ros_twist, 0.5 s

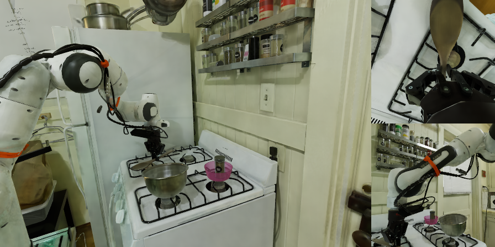R 496 431 65, 0 0 -100, -50 87 0, 22. Camera 273 -532 468, 38 90 -22, 91 -40 -6

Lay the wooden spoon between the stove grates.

twist: {linear: {x: -0.015, y: -0.125, z: 0.026}, angular: {x: 0.00, y: 0.00, z: -0.50}}
gripper: {position: 0.000}
